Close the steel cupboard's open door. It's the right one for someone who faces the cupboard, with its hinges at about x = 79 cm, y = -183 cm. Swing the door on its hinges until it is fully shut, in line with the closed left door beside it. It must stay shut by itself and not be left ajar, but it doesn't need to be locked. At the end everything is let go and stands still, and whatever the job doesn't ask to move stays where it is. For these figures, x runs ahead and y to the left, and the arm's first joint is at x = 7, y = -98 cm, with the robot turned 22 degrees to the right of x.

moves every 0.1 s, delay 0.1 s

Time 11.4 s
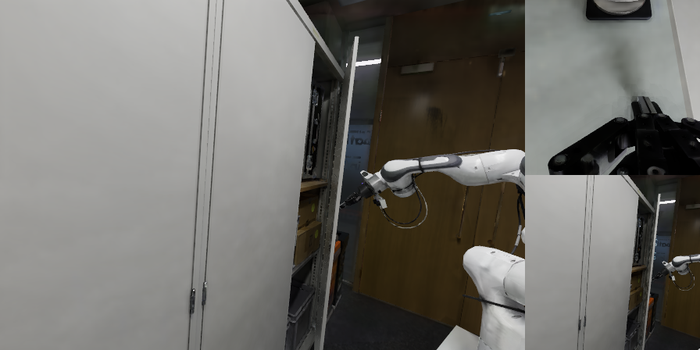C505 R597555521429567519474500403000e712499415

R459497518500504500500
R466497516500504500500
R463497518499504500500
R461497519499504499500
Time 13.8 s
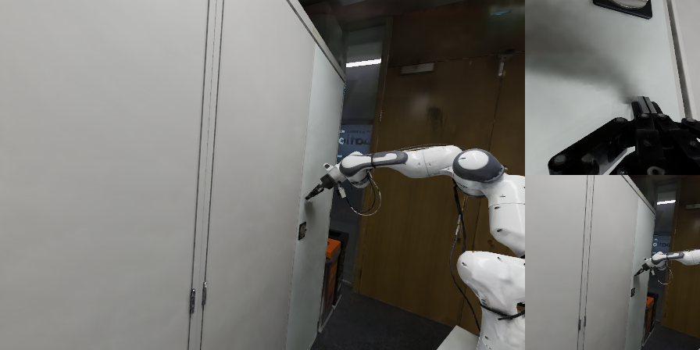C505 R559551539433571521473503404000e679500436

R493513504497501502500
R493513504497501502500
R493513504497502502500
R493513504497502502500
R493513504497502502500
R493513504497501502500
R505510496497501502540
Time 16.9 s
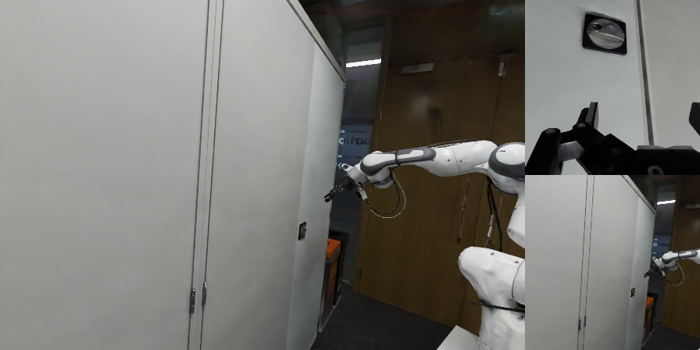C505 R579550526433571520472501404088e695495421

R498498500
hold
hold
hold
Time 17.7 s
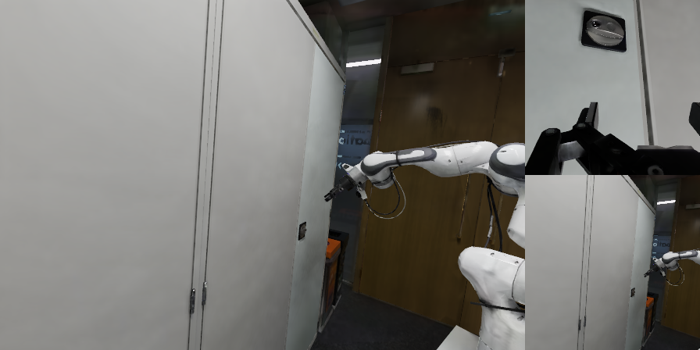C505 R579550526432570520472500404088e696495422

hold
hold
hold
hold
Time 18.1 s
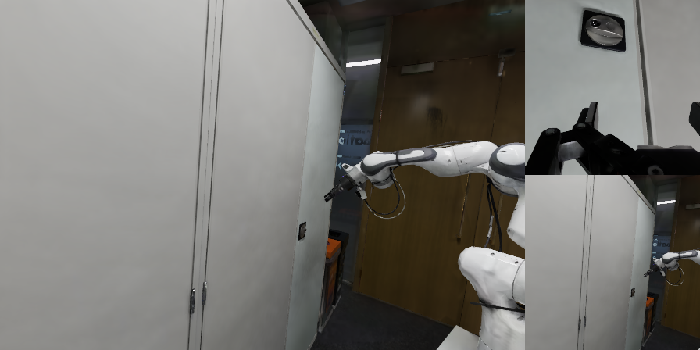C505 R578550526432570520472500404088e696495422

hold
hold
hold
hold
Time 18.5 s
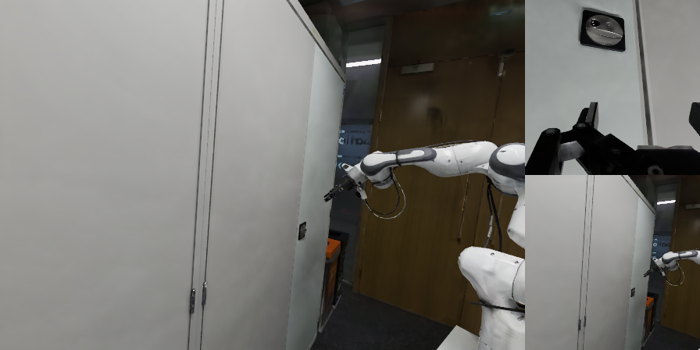C505 R578550526432570520472500404088e696495422

done
